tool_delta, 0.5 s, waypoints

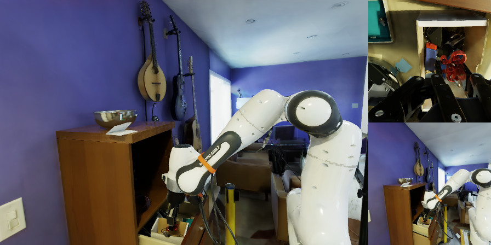R -72 514 711, -17 98 4, -22 0 -98, 27. Camera 715, -1 12 99, 100 4 0

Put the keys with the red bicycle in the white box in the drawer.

R503501525500497500473
